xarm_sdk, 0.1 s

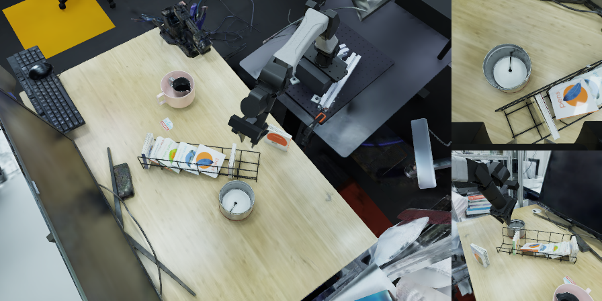R 505 100 181, 55 13 -83, 27 -96 3, 35. Camera 942 470 1245, -30 -33 -89, -74 67 0
arm.set_servo_cartesian([505.3, 99.7, 181.2, 177.7, -34.3, 16.9])
arm.set_gripper_position(398)

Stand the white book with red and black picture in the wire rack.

arm.set_servo_cartesian([486.7, 104.4, 180.7, 179.4, -34.3, 0.6])
arm.set_gripper_position(394)
